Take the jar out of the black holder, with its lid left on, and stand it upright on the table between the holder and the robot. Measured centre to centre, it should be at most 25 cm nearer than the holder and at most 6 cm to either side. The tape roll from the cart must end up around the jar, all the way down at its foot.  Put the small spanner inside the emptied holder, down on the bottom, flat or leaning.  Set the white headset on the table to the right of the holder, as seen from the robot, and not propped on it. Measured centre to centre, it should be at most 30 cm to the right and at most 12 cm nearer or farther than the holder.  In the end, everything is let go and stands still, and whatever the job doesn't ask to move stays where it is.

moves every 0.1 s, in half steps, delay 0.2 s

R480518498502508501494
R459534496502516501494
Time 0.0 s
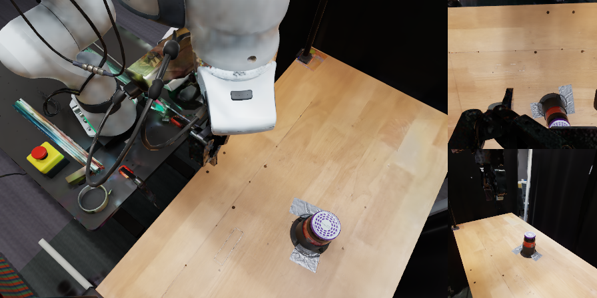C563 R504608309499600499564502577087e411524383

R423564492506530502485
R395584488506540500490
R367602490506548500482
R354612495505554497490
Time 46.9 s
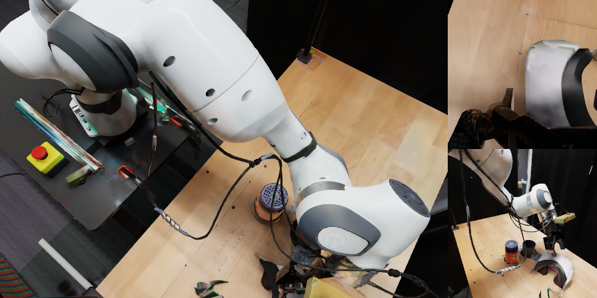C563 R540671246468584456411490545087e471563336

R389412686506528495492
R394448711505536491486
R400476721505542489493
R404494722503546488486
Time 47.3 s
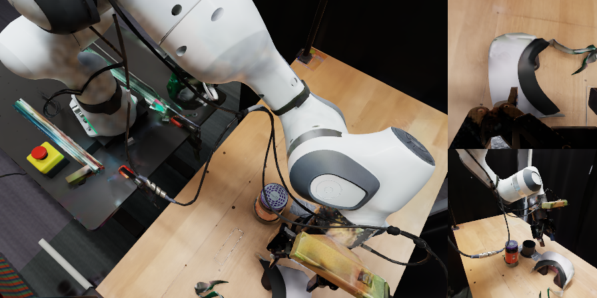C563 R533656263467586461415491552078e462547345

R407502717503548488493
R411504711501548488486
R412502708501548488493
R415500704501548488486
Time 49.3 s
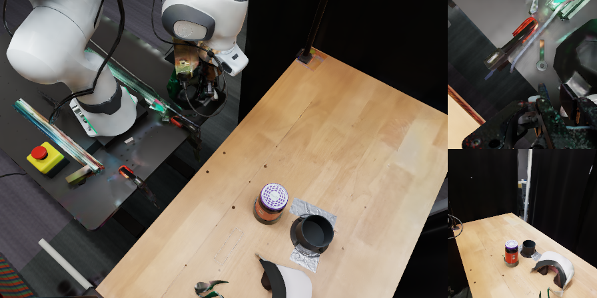C563 R483678389476597497487499599021e424524385

R484506504
R484506504
R482506503
R484504504
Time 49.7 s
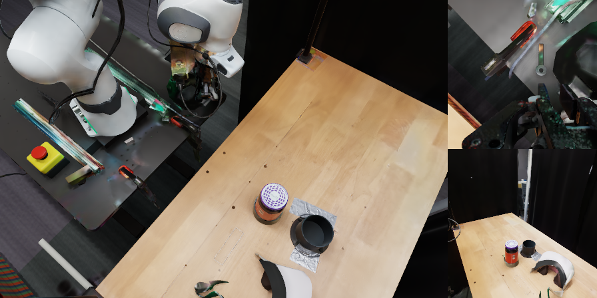C563 R482680389476597498488499599021e424524385

R489502503
R494500500
hold
hold
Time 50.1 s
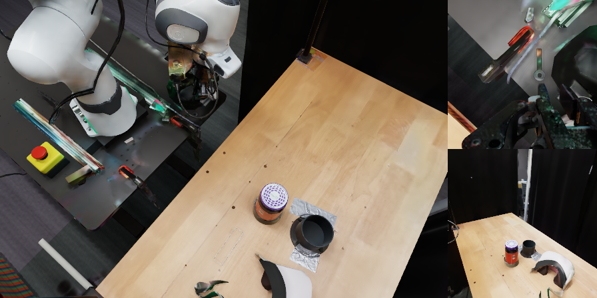C563 R480681390475597498489500599021e424524385

hold
hold
hold
hold
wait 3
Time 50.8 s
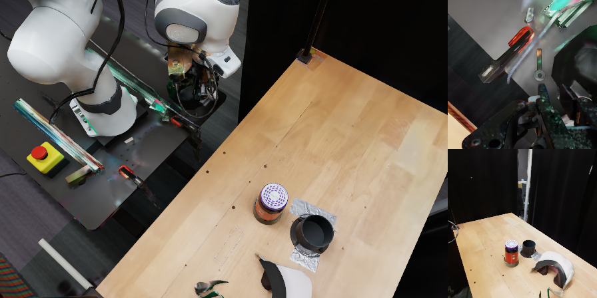C563 R480680390476597498489500599021e423524385

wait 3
R490518499500498500500
R478536496500496500500
R467558492500494500500
R459576490499492502500
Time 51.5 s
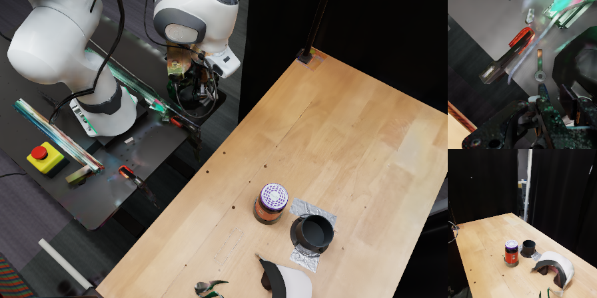C563 R479681389477597497489500599021e424525385

R465580490502492501500
R474578495502494499500
R485568500505498497500
R491562502506500495500
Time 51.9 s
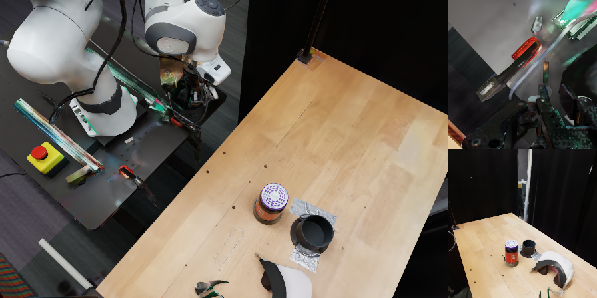C563 R474689388478597495485502599021e430525383

R495552503506502495500
R497546503
R497540503504502499500
R498534506504500499500
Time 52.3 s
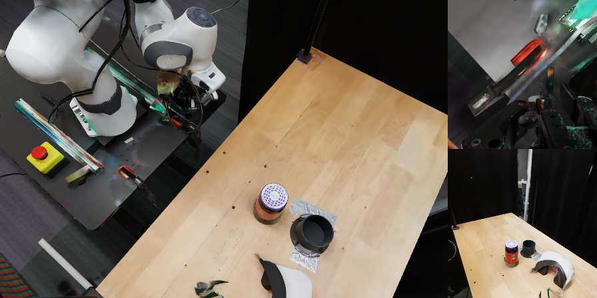C563 R472696387482598496484502599021e441528379

R502530507502500499500
R503526505
R505524504502500499500
R506522502
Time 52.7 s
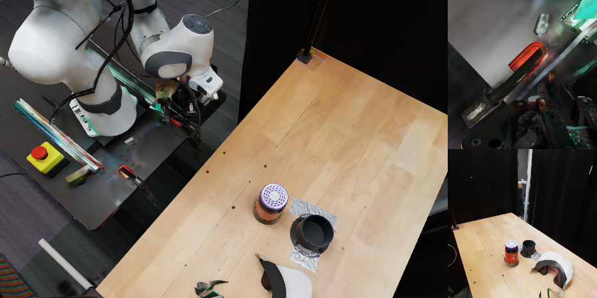C563 R471699387483599497485501599021e447530377

R506520500
R506516500
R506514500
R508514500
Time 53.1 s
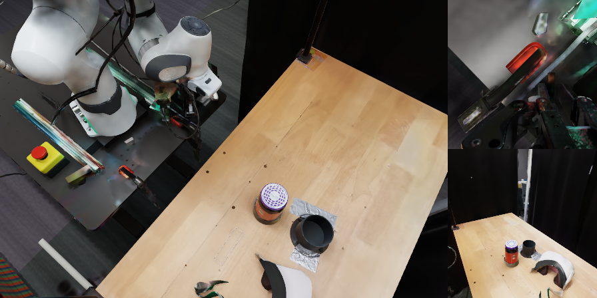C563 R471701388484599498485500599021e449531376

R508514500
R506512500
R504510501
R502506501
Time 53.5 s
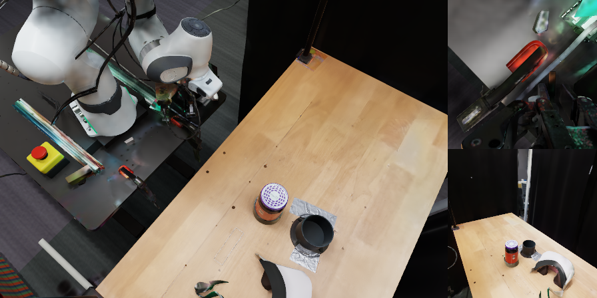C563 R472702388484599498485500599021e450531376

hold
hold
hold
hold
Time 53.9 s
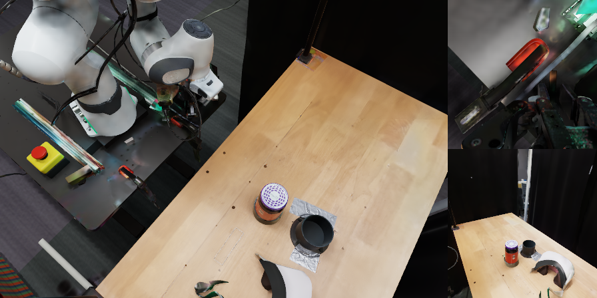C563 R472702388484599498485500599021e452532376

R500504500
R500504500
R500504500
R500504500
R500504500
R500504500
R500504500
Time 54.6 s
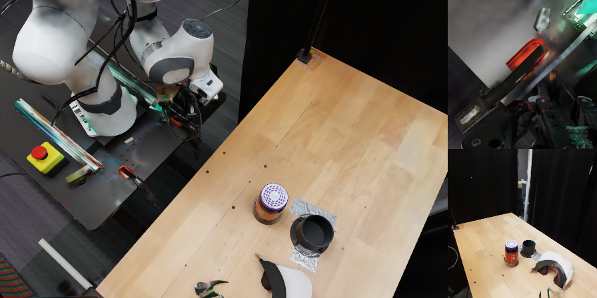C563 R472702388484599498485500599021e452532376

R500504500501500498478
R500504500501500498478
R500500500500500500481
R500500500500500500491
R500500500500500500493
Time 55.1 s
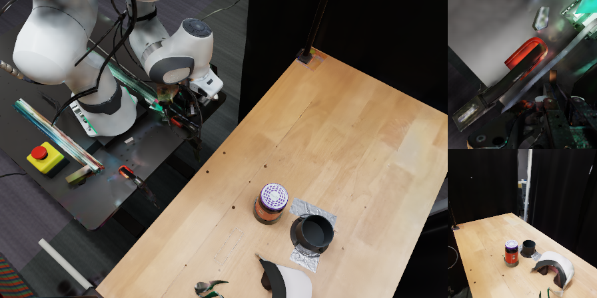C563 R472702388484599498484500599008e452532376

R500500500500500500493
R500500500500500500493
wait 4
R499494498
R499490496
R499478496
R501466496499500502493
R505444489498500506493
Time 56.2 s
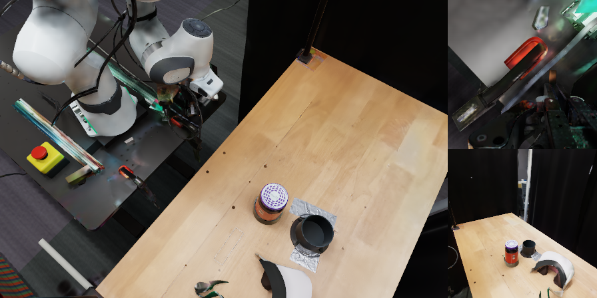C563 R472702389484599498484500599007e451532376

R508424479496500507493
R515402469493498508493
R522388461491496510493
R520396462491494508493
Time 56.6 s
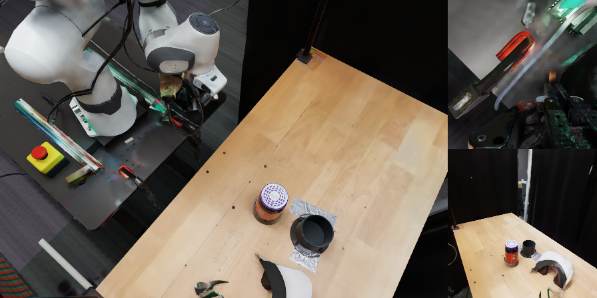C563 R474697391481598501487497599007e445529378

R514410467494496507493
R501440475497496503493
R492464483
R486480490
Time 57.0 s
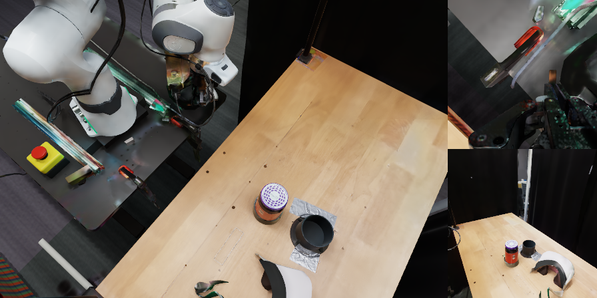C563 R479685387477597497486500599007e429525384

R483488493
R483490493
R483490493
R488490492
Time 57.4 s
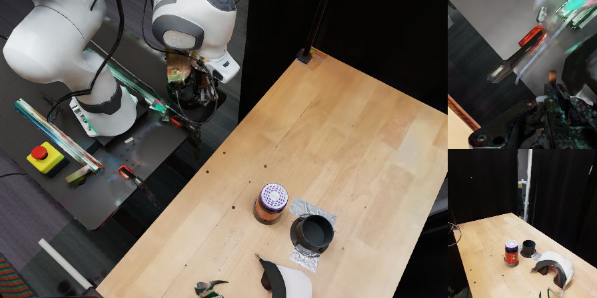C563 R479683386477597497485500599007e425525386

R490492491
R492496491
R493498494
R497500497
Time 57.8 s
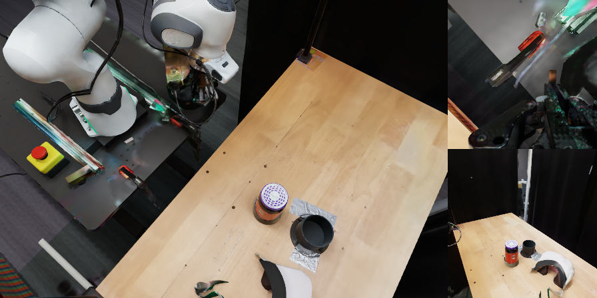C563 R478681386476597497485499599007e423524386

hold
hold
hold
R501502502
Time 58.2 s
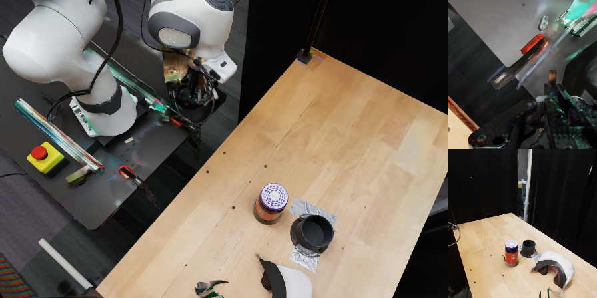C563 R477681385476597496484500599007e421524387

R501502502
R501502502
R501502502
R501502502
R501502502
R518486495
R533470489
R564438473
R592410458
R617392436498502499493
R630386419497504497493
R636400400497510497493
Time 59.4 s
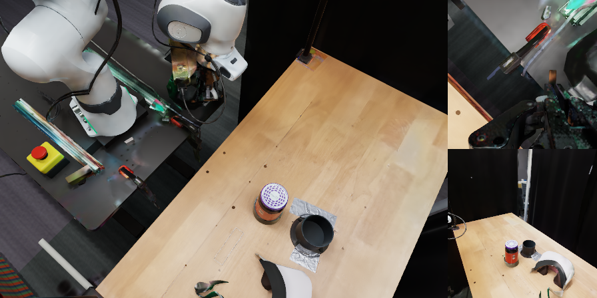C563 R485674382476597498485499599007e420524387

R637418388497514497493
R637448375497518495493
R638474370499522496493
R638494363501526496493
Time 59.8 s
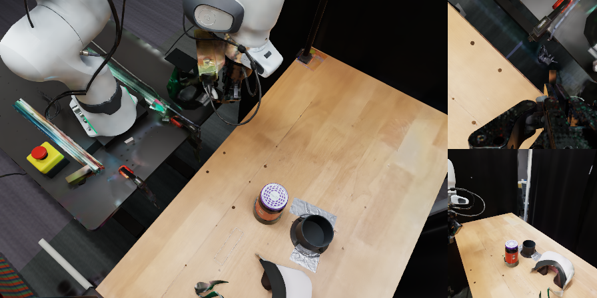C563 R505658369481598497491501600007e422524384

R639506360501528496493
R640510358499530496493
R642510356497532495493
R642510356497532495493
